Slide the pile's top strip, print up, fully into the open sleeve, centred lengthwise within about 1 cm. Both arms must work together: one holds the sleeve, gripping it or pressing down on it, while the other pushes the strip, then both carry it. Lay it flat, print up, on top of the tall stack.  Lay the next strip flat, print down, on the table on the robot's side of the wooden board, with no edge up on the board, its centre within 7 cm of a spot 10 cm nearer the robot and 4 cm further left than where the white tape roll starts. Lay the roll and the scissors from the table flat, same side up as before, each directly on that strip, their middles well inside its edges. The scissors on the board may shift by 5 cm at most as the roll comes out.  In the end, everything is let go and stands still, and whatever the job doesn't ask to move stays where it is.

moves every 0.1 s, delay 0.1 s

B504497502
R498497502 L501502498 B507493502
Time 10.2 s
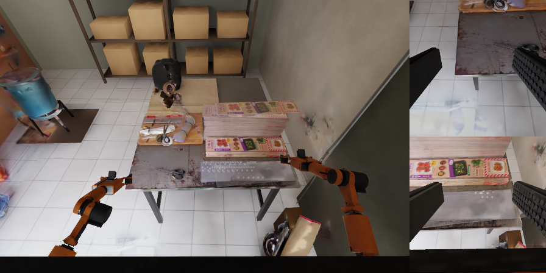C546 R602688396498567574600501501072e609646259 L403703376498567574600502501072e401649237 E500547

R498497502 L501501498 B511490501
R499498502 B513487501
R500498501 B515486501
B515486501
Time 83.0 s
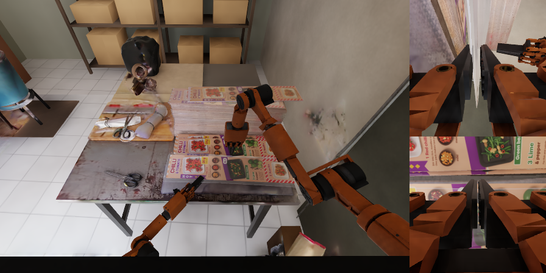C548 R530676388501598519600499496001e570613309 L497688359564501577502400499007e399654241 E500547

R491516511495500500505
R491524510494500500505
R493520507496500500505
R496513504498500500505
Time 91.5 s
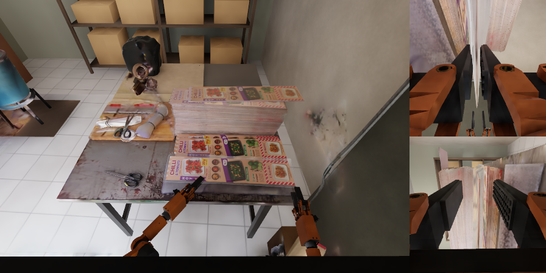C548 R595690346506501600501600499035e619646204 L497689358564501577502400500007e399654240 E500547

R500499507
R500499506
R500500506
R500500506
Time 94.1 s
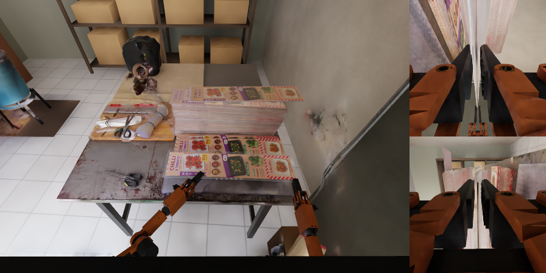C548 R596683354506500600500600500007e618648208 L498682362564501577501400500007e400655240 E500547

R501493504 L501493503
R501491507 L502490506499499500493
R503489509500499500494 L503488507
R503489509 L503488507
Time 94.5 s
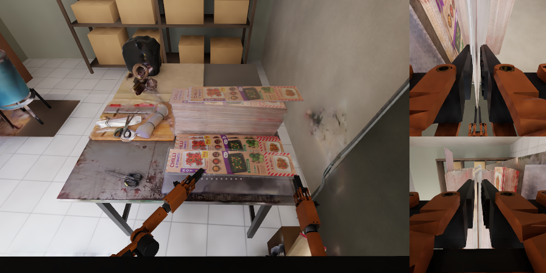C548 R597680356506501600499600499007e618648208 L499679364563501578501400501007e402655239 E500547

R502489508 L502488507
R502489508 L502488507
R503489509 L503488507
R502493506 L502492505
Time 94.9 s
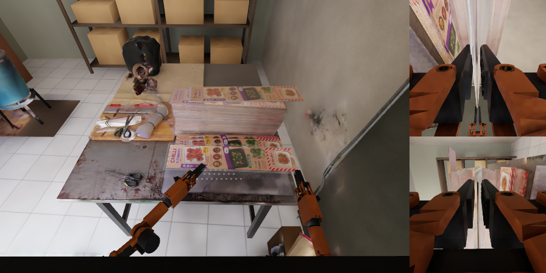C548 R597675360505501600499600499007e619647209 L499674367563501578501400501007e404655239 E500547

R501493505500499500494 L502493505
R502491507 L502491506500499500493
R503489509 L503488507e512500498
R503489509 L503488507
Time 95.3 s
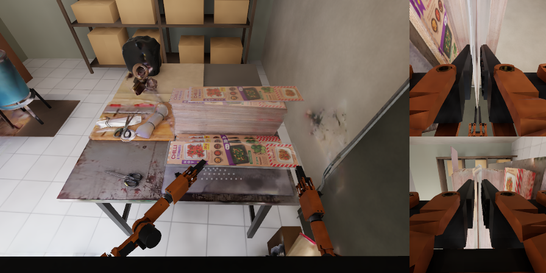C548 R598672363504501600499600499007e620648210 L500671369562501578501400501007e407655240 E500547

R503489509 L502489507
R502489509500499500494 L503489507
R502489509 L503489508500499500493
R503489509 L503489507
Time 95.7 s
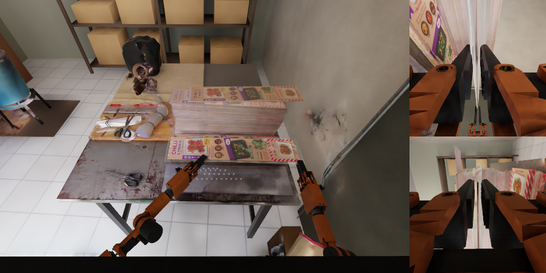C548 R599668367503501600499600499007e619648212 L501667372562502579501400501007e410655240 E500547

R503489509 L503488507
R503489509500499499494 L502489507
R503489509 L502489507500499500493
R502489509 L503489508
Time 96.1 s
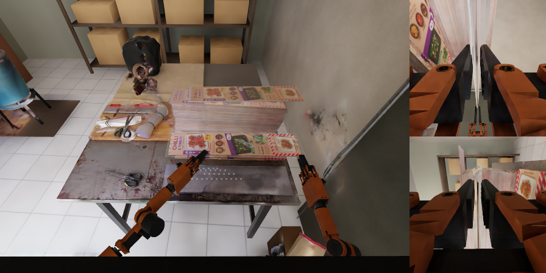C548 R600663370502501600499600499007e619649214 L502662375561502579501400501007e414655241 E500547

R502489509 L503488508
R503489509 L503488507
R503489509500499500494 L503489507
R503489509 L502489507500499500493
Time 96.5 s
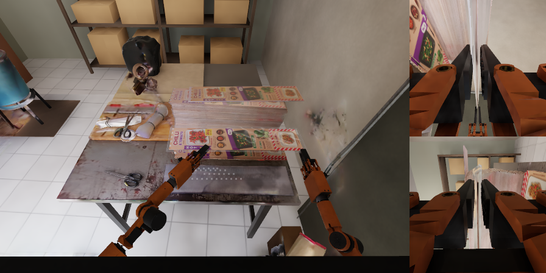C548 R601659374502501600499600499007e618649216 L503658378561501580501400501007e418654242 E500547

R503489509 L502489507e513498501
R502489509 L503488507
R502489509 L503489508
R503489509500499499494 L503489508
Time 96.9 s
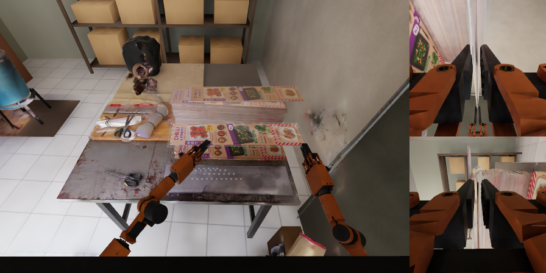C548 R602654378501501600499600499007e617650219 L504653381560502580501400501007e423653243 E500547

R503489509e501500508 L503488507500499500493
R503489509 L503488507
R502488509 L503488508
R502489509 L502489508
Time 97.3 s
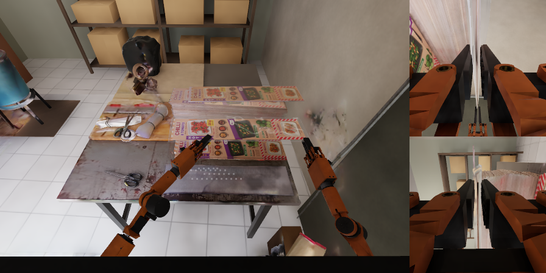C548 R604650382500501600499600499007e616651222 L505649385559502581501400501007e427652245 E500547

R503490510500499500494e500501510 L502490508
R503491511e502500511 L502491510500499500493
R502492512 L503492511
R502492512 L503491511e501498512
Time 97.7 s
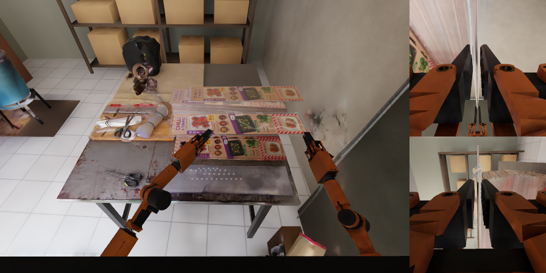C548 R605646386500501600499600499007e614651226 L507645388559501581501400501007e430651248 E500547

R502491512 L503491510e498498512
R502492512 L502491511
R502492512e502500513 L502491511
R502495507e504499508 L501494507
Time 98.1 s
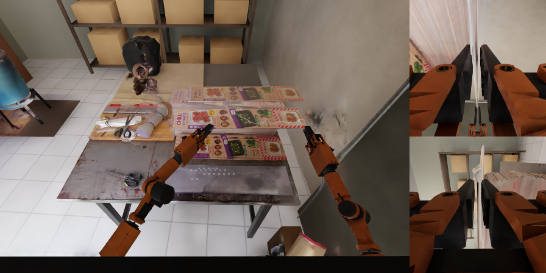C548 R605643391500501600499600499007e613652231 L507642393558502581501400501007e431650253 E500547

R502497508 L502497508
R502498512 L502498512
R502497515501499500494 L502497514500499500493
R502498514 L502497514
